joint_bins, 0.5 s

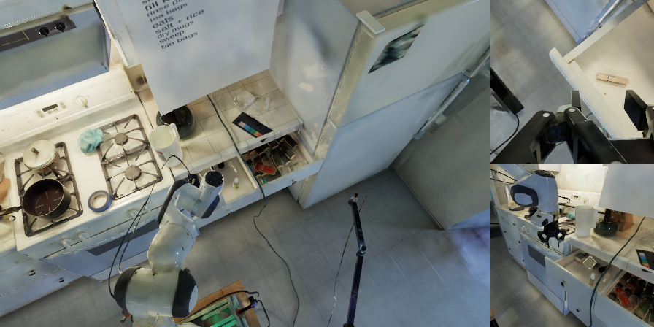R joints -24 9 -12 -125 23 135 75, 481 -295 58, 17 17 -97, 80 -59 4, 49. Camera -61 -250 1436, 42 -20 -89, -43 -90 0

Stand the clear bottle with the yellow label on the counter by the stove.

122 159 120 156 150 140 173 144
